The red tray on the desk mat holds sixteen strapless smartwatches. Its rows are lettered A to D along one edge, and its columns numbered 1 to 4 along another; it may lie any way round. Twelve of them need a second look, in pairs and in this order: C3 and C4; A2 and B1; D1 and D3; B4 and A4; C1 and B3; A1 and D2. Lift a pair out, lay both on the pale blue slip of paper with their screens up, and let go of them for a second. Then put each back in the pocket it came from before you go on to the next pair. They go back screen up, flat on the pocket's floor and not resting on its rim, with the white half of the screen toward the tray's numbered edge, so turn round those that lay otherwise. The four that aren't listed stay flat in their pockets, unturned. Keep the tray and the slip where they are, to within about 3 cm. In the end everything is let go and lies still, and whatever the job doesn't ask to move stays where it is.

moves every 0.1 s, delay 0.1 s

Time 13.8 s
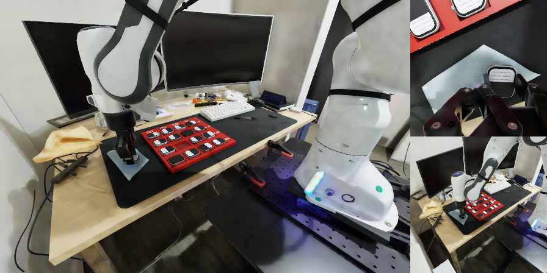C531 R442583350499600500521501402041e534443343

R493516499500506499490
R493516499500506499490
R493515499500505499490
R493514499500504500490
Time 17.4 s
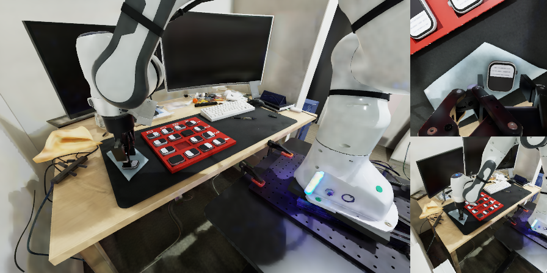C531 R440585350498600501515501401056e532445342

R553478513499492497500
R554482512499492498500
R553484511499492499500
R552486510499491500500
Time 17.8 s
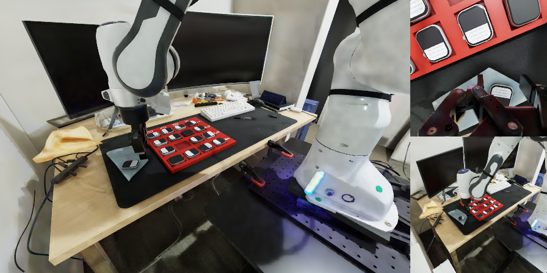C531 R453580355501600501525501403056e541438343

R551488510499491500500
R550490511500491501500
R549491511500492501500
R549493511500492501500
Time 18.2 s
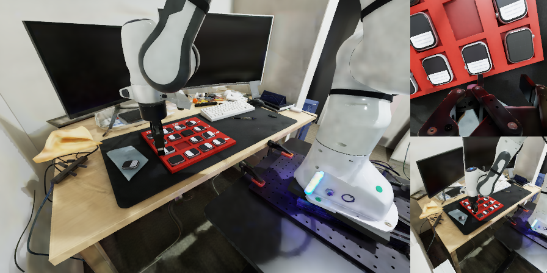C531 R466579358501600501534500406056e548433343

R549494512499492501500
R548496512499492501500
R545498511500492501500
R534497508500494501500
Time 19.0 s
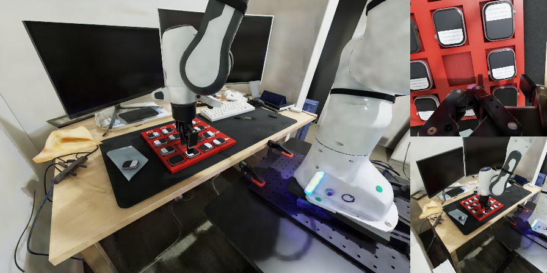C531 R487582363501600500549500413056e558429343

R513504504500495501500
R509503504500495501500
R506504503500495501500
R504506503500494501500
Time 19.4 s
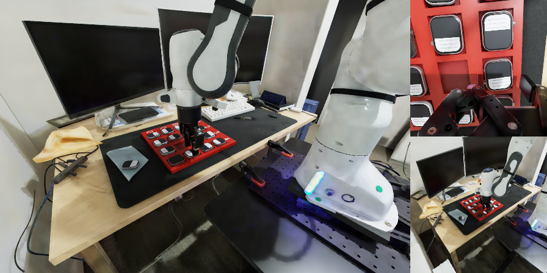C531 R490584363501600500554500416056e558429344

R503506503500495501500
R502507503500495500500
R502507503500495500500
R501507503500496500500
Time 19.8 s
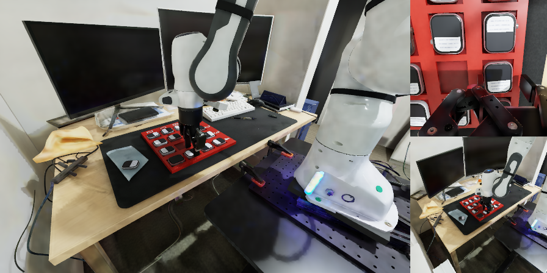C531 R491585363500600500558500419056e557429344

R500506503501497500500
R500505503
R500504503
R500502504
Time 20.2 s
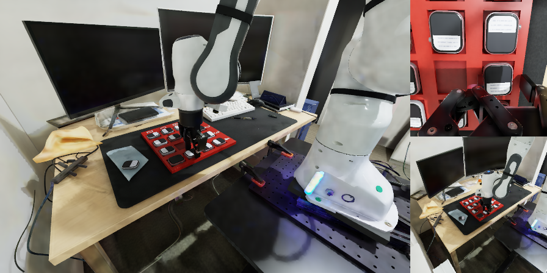C531 R491587363500600500561500421056e556430345

R500502504
R500501504
R500501504
R500501504
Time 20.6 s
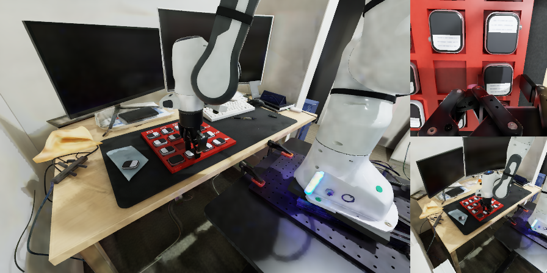C531 R491587363500600500562500421056e556430345

R500501503
hold
hold
hold
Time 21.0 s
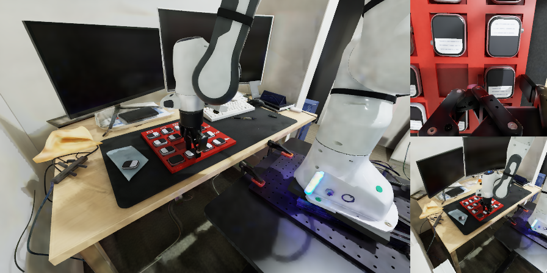C531 R491587364500600501561500421056e556430345

hold
hold
hold
hold
R499500499499499500472
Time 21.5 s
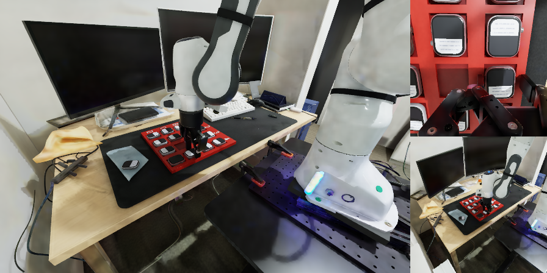C531 R491587364500600501560500420056e556430346

R499500499499499500472
R500500499499499500475
R500500499499499500486
R500500499499499500487
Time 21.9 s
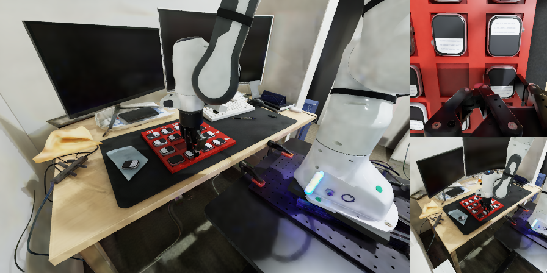C531 R491587364500600501560500420041e556430346

R500500499499499500487
R500500499500499500487
hold
hold
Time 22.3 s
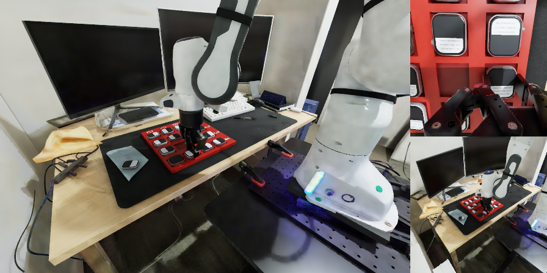C531 R491587364500600500561500421041e556430346

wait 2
R500494499
R500489499
R492482499500504500490
R485475499500508500490
R472473499500513500490
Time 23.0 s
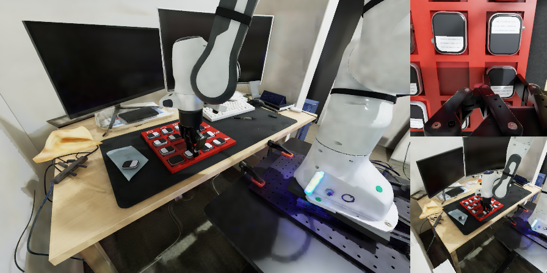C531 R490586364500600500560500420041e556430345

R462472498501518500490
R459478496500521499490
R458483495500523498490
R457490496500523497490
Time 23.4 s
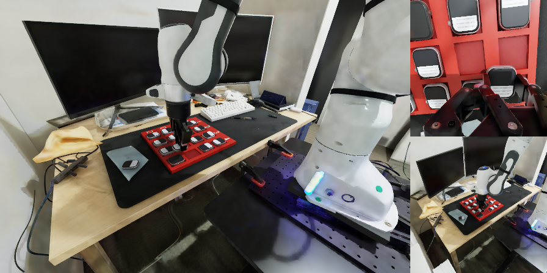C531 R479580365498600501548502412041e556430344

R456495496500524497490
R455500498500524497490
R455502500500524497490
R455503501500524497490
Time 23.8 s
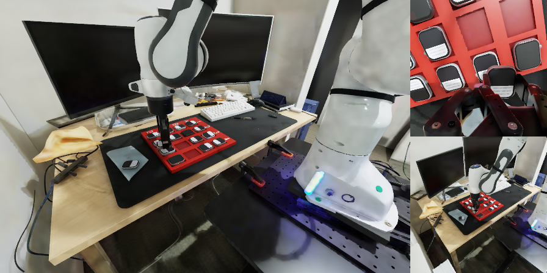C531 R466577363498600500529501404041e550432345

R454503502500524497490
R454503502500524497490
R454504502500524497490
R454505501501524497490
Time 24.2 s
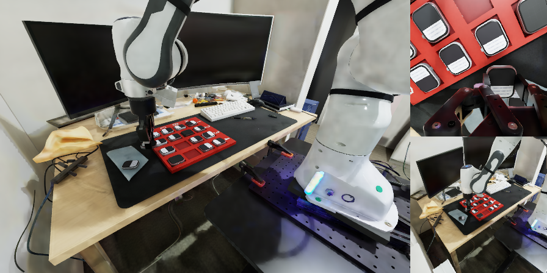C531 R452578363498600500509500400041e542437346

R453507501501524497490
R453509501501524497490
R456510501501523497490
R467508502501518497490
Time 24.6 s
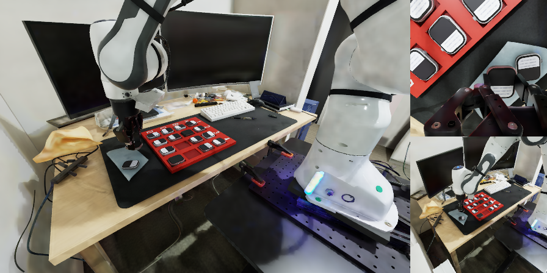C531 R439579363497600500488499401041e534444346

R472509502501518497490
R477509503501518497490
R482506503501516497490
R486507503501517497490
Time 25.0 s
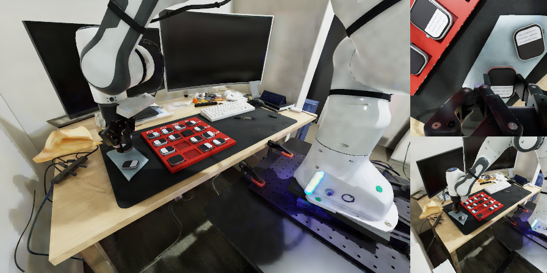C531 R430582363498600499473499404041e528450346

R489508503501518497490
R493507503501517497490
R496507502501517497490
R498507502501518497490
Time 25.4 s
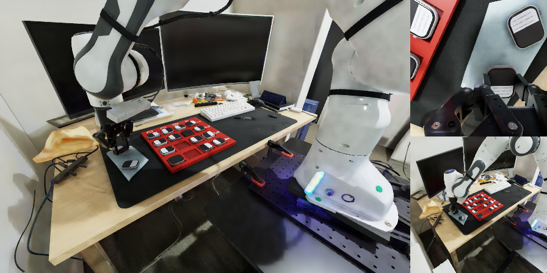C531 R427585364498600499461498408041e525453346

R500504502502516497490
R501504502502516497490
R501503502502515497490
R501502502501513497490
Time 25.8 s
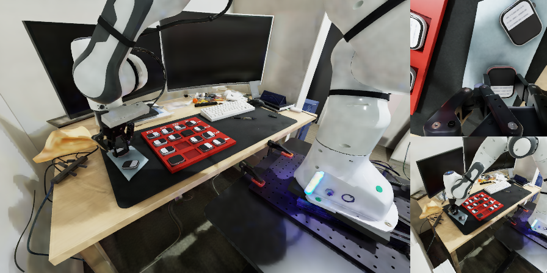C531 R426588364498600499448498415041e523455345

R501501503501511497490
R501500503501508498490
R502500503502506498490
R502499502502505498490
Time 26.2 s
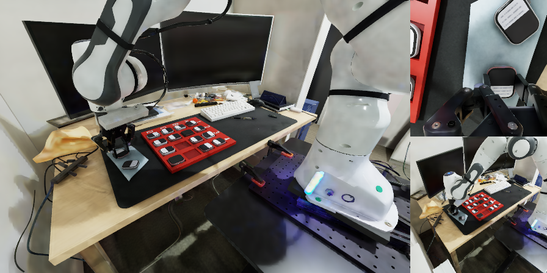C531 R426589364498600499442498419041e522456345

R502499502502504498490
R502499502502504498490
R502499502502504498490
R502499502502504498490
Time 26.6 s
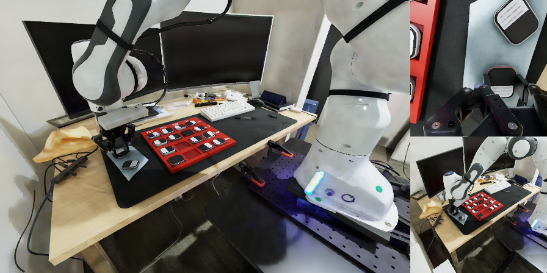C531 R426589364499600499441498419041e522456344

R502499502501503498490
R502499501
R501499501
hold
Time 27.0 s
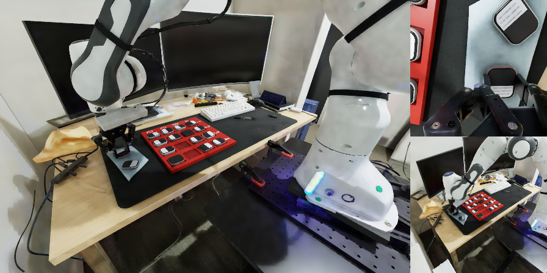C531 R426589364500600500439500421041e522456344

hold
hold
hold
hold
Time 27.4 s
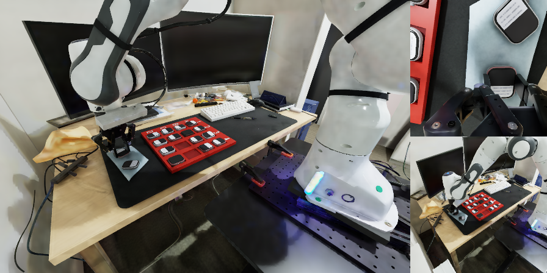C531 R426589364500600500439500421041e522456344

R500500500500499500515
R500500500500499500515
R500500500500499500515
R500500500500499500507
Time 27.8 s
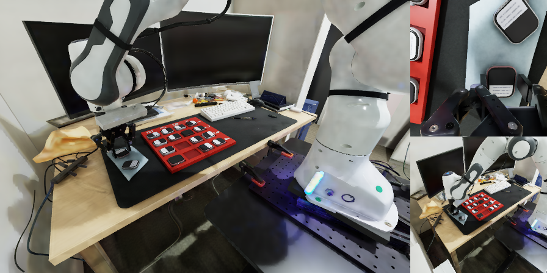C531 R426589364500600500439500421052e522456344

hold
hold
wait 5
R501495500
R501489500
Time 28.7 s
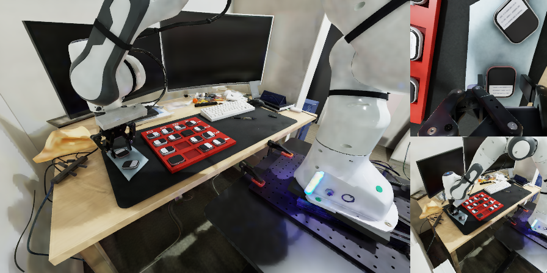C531 R426589364500600500439500421056e522456343

R507484494500496500500
R513480489500492500500
R521480482500485500510
R529483478500481500510
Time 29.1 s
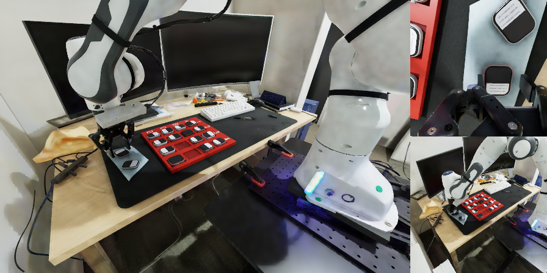C531 R426587363500600500443500418057e523455343

R535487476500478500507
R537490476501477500500
R535494478501476501500
R530496481501478503500
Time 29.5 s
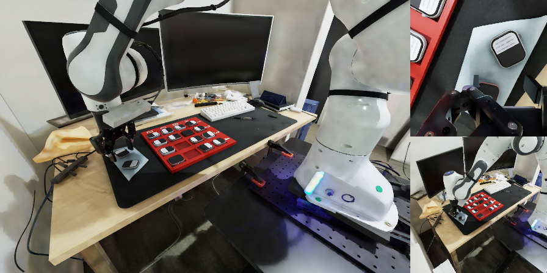C531 R433585355503600499461501408066e526451342

R524497487500483503500
R519499491500482503500
R515501495500482504500
R511500497500485504500
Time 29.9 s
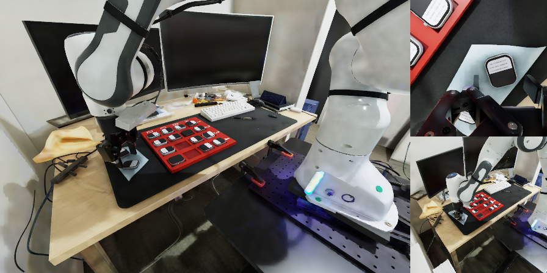C531 R438586350504600500480501402066e528448341

R509502499500484504500
R506502500500482503500
R504501501500484503500
R503501501500485504500
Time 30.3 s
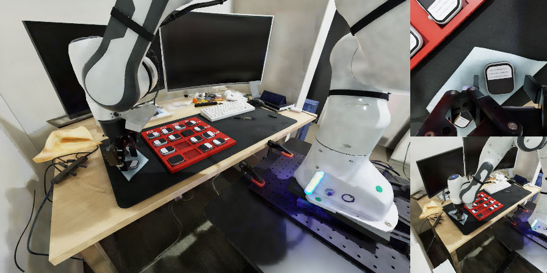C531 R440588349504600500496500400066e529448342

R502503501500486504500
R502503501499489504500
R501504501499491503500
R500503501499494503500
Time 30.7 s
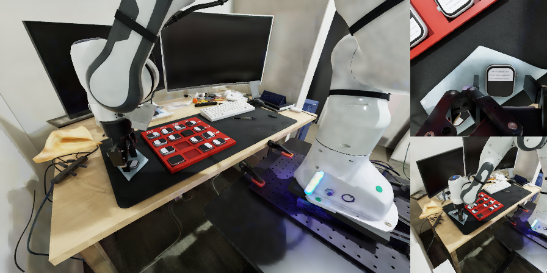C531 R441589349503600500509500400066e529448343

R499503501500497503500
R499502500500498504500
R498502500500499504500
R499501500500499504500
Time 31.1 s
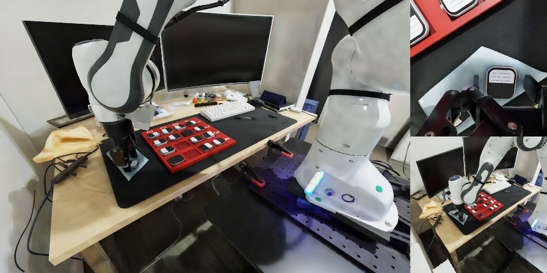C531 R441589350504600500512500401066e529448343

R499501500500499503500
hold
hold
hold
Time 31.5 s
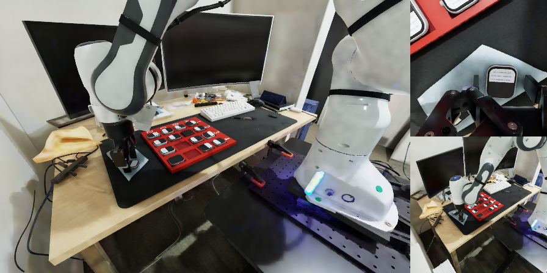C531 R440590350501600500513500401066e529448344

hold
hold
hold
hold
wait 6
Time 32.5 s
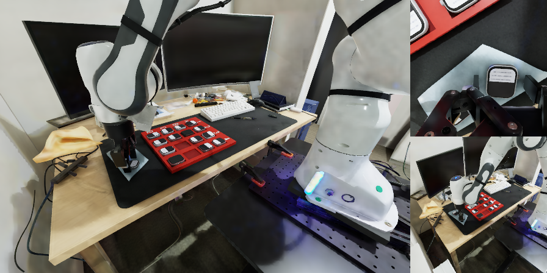C531 R440590350500600500513500401066e529448344

hold
hold
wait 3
R501500500500501500461
R501500500500500500461
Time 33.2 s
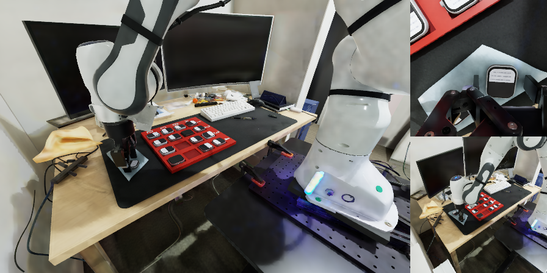C531 R441589350500600500513500401065e529448344

R500500500500500500465
R500500500500500500475
R500500500500500500486
R500500500500500500487
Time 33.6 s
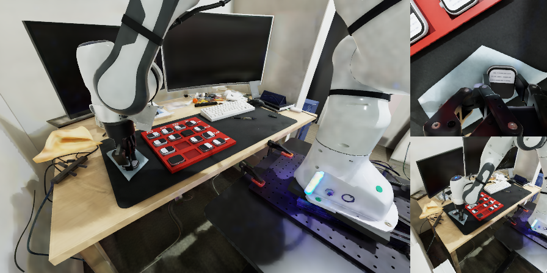C531 R441589350501600500513500401041e529447344

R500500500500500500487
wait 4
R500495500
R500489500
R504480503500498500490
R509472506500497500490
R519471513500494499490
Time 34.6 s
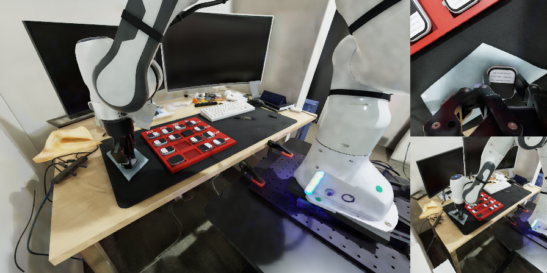C531 R440587350500600501513501401041e531446344

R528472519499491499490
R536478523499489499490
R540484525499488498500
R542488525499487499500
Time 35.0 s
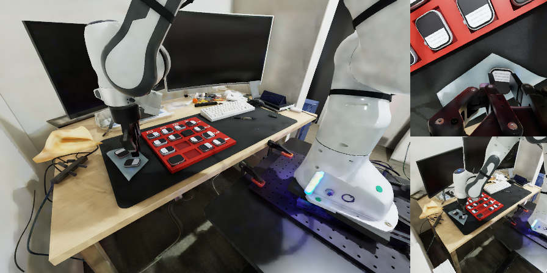C531 R447580356500600502519502402028e538440345

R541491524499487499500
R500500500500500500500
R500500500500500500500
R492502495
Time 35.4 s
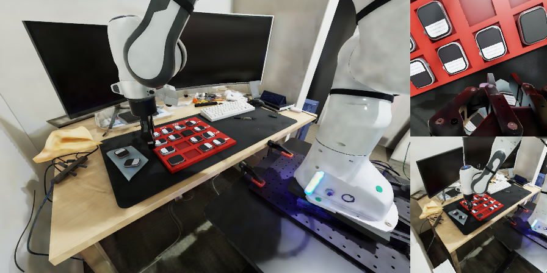C531 R456577361502600502524501403028e544436346

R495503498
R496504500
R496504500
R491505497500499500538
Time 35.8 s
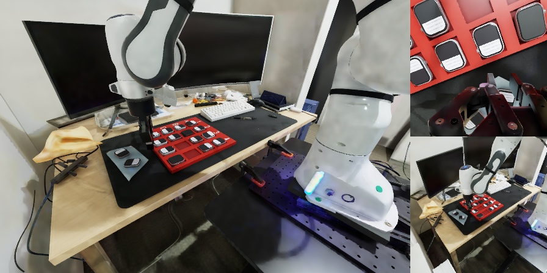C531 R456577361501600502524501403028e544436345

R487506494500499500538
R479509489499500500535
R472512484499501500525
R467515482499503500515
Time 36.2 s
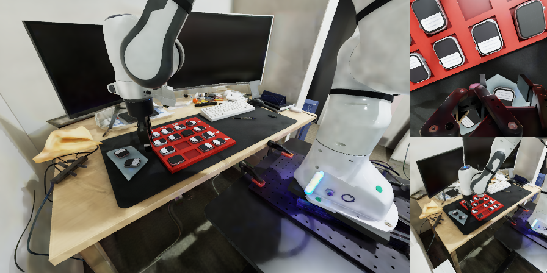C531 R455577360501600502525502403050e543436345

R465518481499504500505
R466520483499504500500
R469521486499504499500
R475518490500503499500
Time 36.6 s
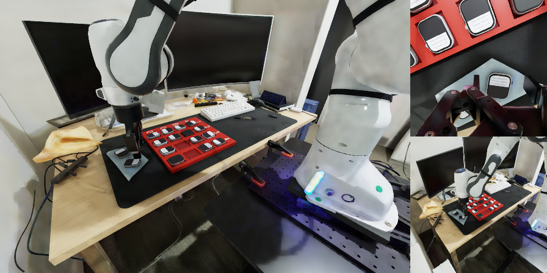C531 R447580354500600501522501402065e538440345

R480519494500503499500
R484518496500503499500
R487516498500503499500
R489515499500503499500
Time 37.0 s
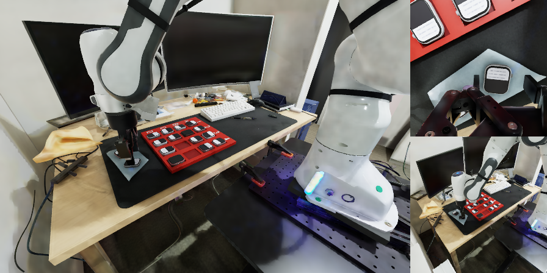C531 R443584352500600500519500402065e533444345

R490515500500503500500
R491513501
R491513501500503500500
R491513501500503501500
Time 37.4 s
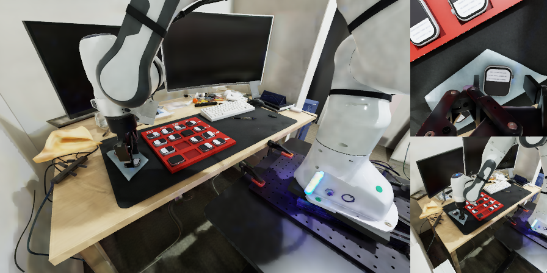C531 R442586351501600500516500401065e532446345

R490512501
R490511501
R490510501
R490509501
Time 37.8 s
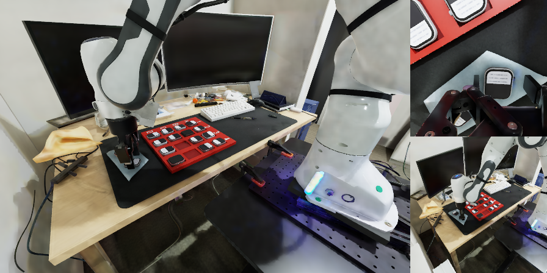C531 R443588352502600500514499401065e531446346

R490509501
R490509501
R490508500
R490508500
R490507501
R490507501
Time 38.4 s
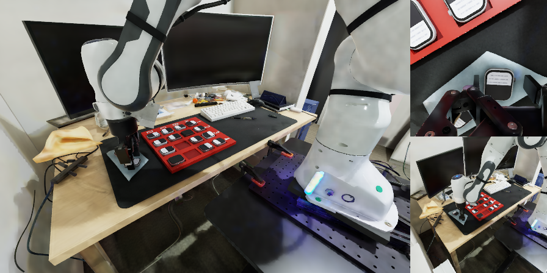C531 R442589352501600500514499401065e530447346

R491507501
R494505500
R496503500
hold
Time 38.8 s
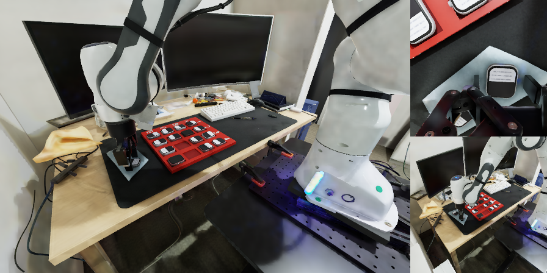C531 R440590352500600500514500401065e529448346

hold
R501498500
R502498500
R502498499
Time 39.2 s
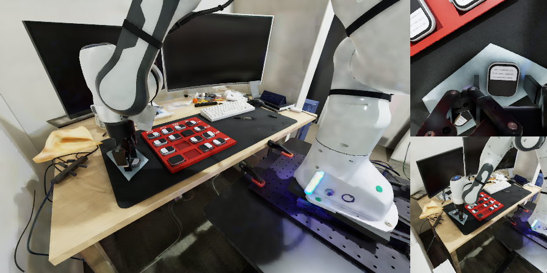C531 R440591352500600500514500401065e528449346

R502498499
R502498499
R502498499
R502498499
R502498499
R502498499
R502498500
R502498500
R502498500
R503499500
R503499500
R503500500
R502500500
hold
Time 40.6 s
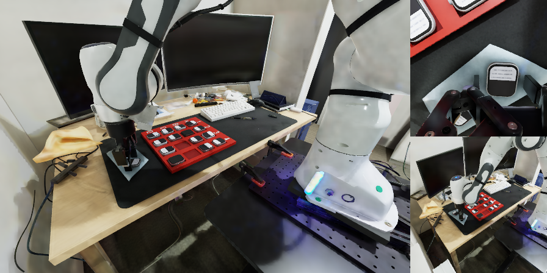C531 R440590352500600500514500401065e529449345

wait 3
R501499500500502500500
R503498500500504500500
R504497501500504500500
R504497501501504500500
